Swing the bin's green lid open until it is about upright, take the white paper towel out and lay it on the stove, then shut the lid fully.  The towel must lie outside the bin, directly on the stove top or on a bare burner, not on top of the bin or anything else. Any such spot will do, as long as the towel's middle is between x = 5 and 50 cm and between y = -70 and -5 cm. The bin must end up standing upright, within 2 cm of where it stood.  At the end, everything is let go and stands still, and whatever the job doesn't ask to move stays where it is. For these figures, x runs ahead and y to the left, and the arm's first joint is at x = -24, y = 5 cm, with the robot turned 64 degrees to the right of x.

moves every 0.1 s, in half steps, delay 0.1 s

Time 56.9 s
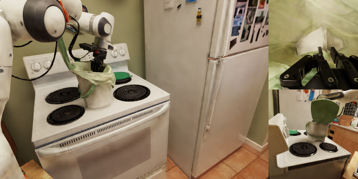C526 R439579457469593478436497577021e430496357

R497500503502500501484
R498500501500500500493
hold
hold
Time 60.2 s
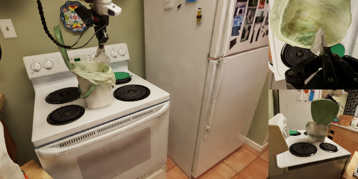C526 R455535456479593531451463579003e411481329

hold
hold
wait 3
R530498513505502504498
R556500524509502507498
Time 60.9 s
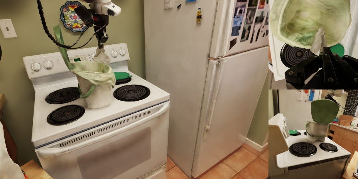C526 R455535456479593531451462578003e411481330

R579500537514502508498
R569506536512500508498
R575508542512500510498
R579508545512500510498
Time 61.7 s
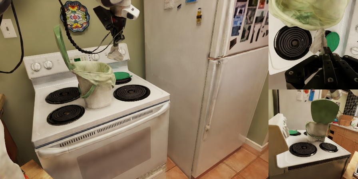C526 R474535463475587543456450574003e422484336

R583526551516500511498
R568522540512500508498
R562540538512500508498
R556554539512500508498
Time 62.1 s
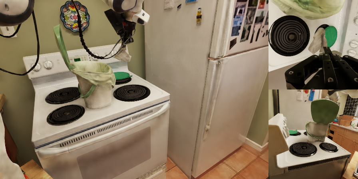C526 R484538468472583549459444571003e429488340

R557566541514500510498
R545556532510500507498
R536564527509500507498
R527572522509500505498
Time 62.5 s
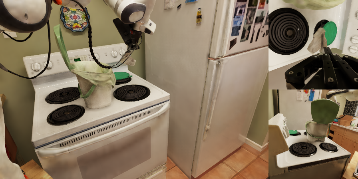C526 R491547473469579553461439569003e434491344

R523584523509500505498
R515572515507500504498
R511578512507502506498
R507582510507502504498
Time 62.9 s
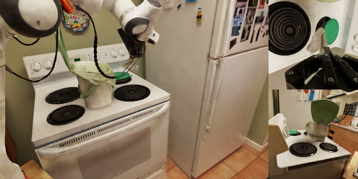C526 R494557475468576556462435566003e438494347

R506592510507500504498
R502576507
R502580509505500504498
R502582509505500504498
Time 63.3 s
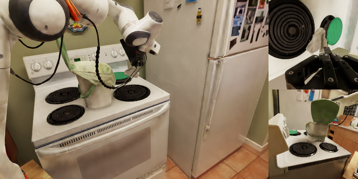C526 R495568477467574558464433565003e441496348

R503592511507502504498
R502574509505500504498
R503572503
R504566499
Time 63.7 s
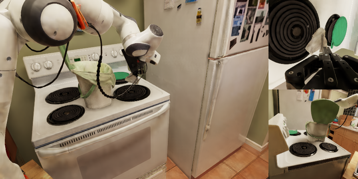C526 R496580478467573560465432564003e443499351

R505562497503500503498
R502552499
R503546497
R503538497
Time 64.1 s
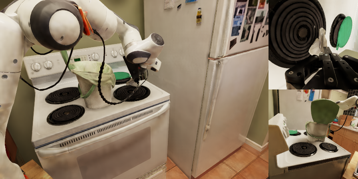C526 R496589478466573560465431563003e446501352

R502532494
R501528496
R499526496
R499526496
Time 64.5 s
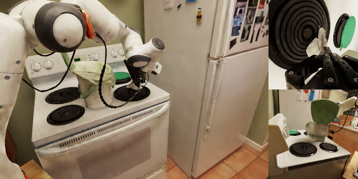C526 R497593477466572560465431563003e447502353

R499526496
R499524496
R499518498
R498512499
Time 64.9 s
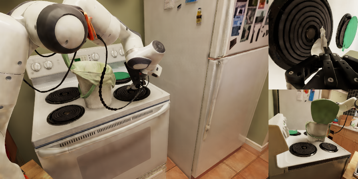C526 R498596476466573560465431563003e448503353

R498508501503500503540
R498506501503500503540
R498506499504500501538
R499504498502500501530
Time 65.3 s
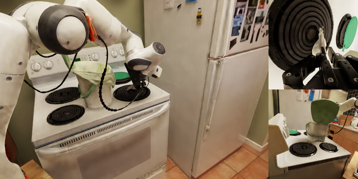C526 R497596476466572561465430563019e448503353

R498502499500500500521
R498500499500500500513
hold
hold
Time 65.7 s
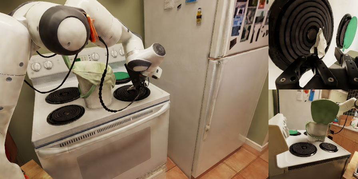C526 R497597476466571561466430562045e449503352

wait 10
R512460474502498494500
R524420451504494487500
R520386423507490475500
R504366399509484467500
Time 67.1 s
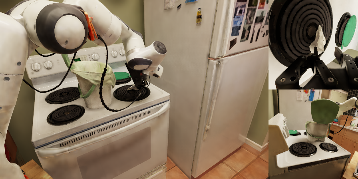C526 R500592474469571563462430561045e447501350

R479364384510480459500
R460368378510478457500
R446378374511476455495
R442384373511476453495
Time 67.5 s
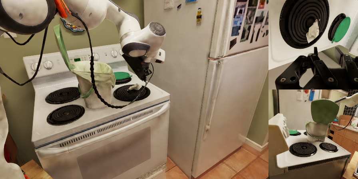C526 R502572462479572566443436552044e435490340

R434390375513474454495
R427392377515472454500
R411396383518470457500
R399398388522468460500
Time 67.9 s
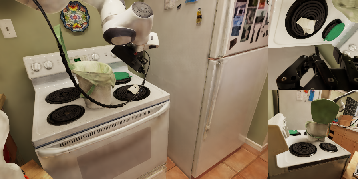C526 R496556447488571570423449539039e415482327

R383404394525466463500
R373408399526464466500
R376422417525468472500
R382432431521470477500
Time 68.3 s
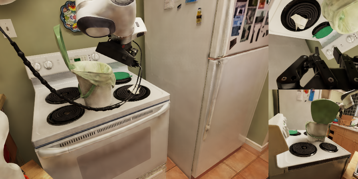C526 R483542433490564576410461520039e394481315

R390442442520472481500
R416458459514478487500
R419460462516478488500
R417458464516476488500
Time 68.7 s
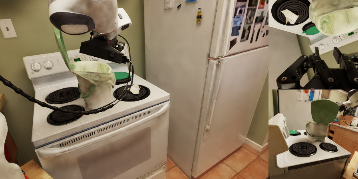C526 R470534425488558580405470507039e380485304

R407452461518472487500
R422458467515478490500
R419454464517478490500
R415454463518476488500
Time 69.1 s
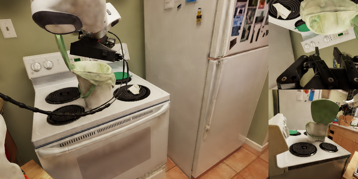C526 R460529420484553583403476496039e373489296

R406450459518474487500
R421456465515478490500
R419454464517478490500
R415454461518476488500
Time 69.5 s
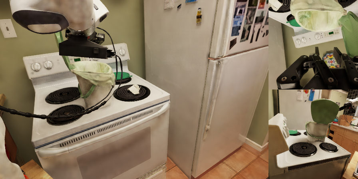C526 R450524415479548585402483486039e367495289

R412452460518474487500
R423458465515478490500
R428462467513480491500
R435466471513480491500
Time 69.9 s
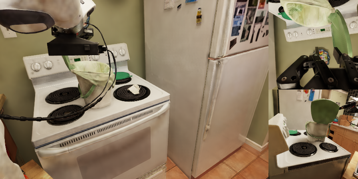C526 R441518411474543586403491476039e363501281

R441470473510482493500
R449472475510484494500
R454476479507484496500
R460478480507486496500
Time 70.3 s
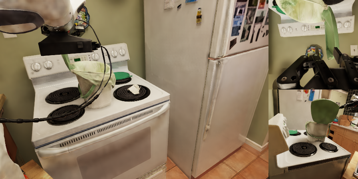C526 R434515408471540587405496470039e360505277

R463480483505486497500
R467482484505488497500
R467482484505488497500
R469482485505488497500
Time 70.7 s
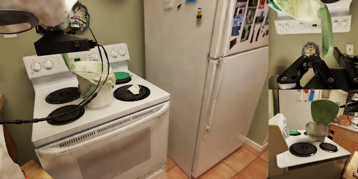C526 R431514406469538587406499467039e359508274

R473484486503490497500
R476486489502490499500
R480488490500492500500
R483490493500492500500
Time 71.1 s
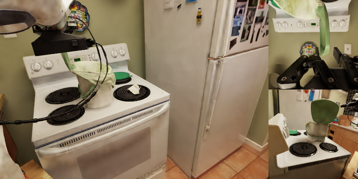C526 R429513405468538587406501466039e359509273

R485490494500492500500
R485492494500492500500
R489492495
R493492496
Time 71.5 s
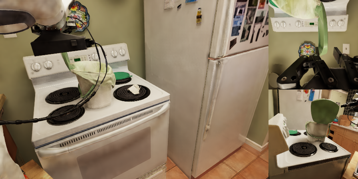C526 R428512405466537587407500464039e359510272

R497494497
hold
hold
hold
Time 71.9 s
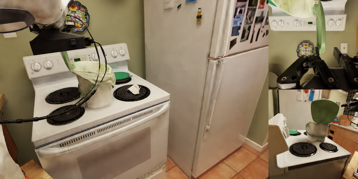C526 R427511404465537586407501462039e360510271

hold
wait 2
R496506515
R487512532
R481518546500498500500
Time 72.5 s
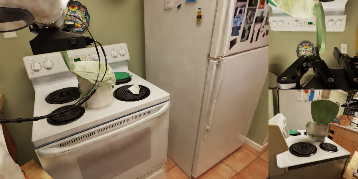C526 R427512404465538586408501462039e360509272

R477520558
R483520560
R490520557
R498514545504504499500
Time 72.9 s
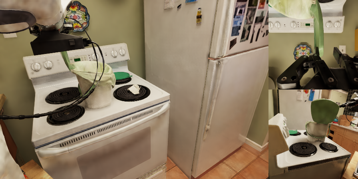C526 R422514410463539584409500460039e361508272

R503510532504504499500
R508506523506504500500
R509502519506504500500
R508500517506504500500
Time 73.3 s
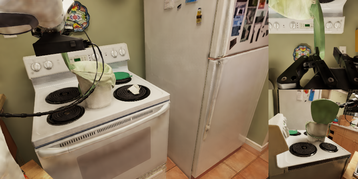C526 R421516413463540584409500459039e362506273

R508500517506506500500
R508500517506506500500
R505504512
R504506507502502499461
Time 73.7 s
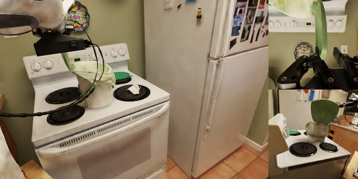C526 R422515414464538585408501461039e363506273

R501506502500500500461
R502502501500500500465
R500500500500500500474
R500498500500500500483
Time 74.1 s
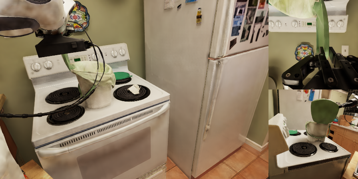C526 R422516415464538586408501461017e363506274

R498498499500500500484
R498498499500500500484
R498498499500500500484
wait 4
R508498502498500506490
R515496506495500511490
R537496515488500526490
R558496523482500541490
R573500529479498550490
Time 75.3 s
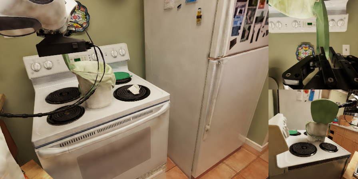C526 R424516416464537585407496462017e365503275

R582504534476496556490
R583512536473496557490
R583518536471494556490
R582524534471494556490
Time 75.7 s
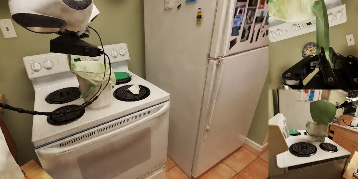C526 R434516420455534583411470464017e376493284

R579530531472494554490
R575536530472494554490
R571542529472494554490
R567548527472494554490
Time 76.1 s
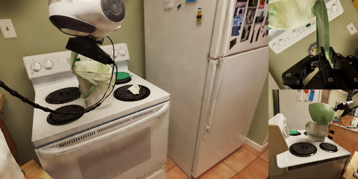C526 R445520425447530579423444469017e390484295

R563552526472494554490
R559558525474494555490
R556562524474494555490
R550566521474492555490
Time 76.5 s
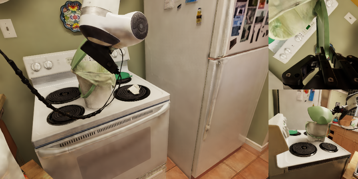C526 R454528428440523576441423477017e403480306

R546568519474492555490
R543572516474494555490
R540572513476494554490
R535574510476494554490
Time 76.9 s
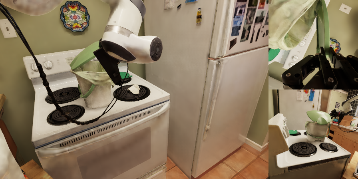C526 R460538432434514574464408486017e415481318

R531576507476494554490
R526576503476494554490
R523576500476494556490
R518576497476494556490
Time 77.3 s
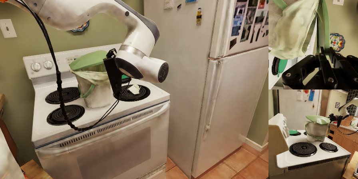C526 R463549434431505572489401497017e425483328

R514576494478494556490
R511562491482496547490
R512548489485496539490
R512526487490496526521
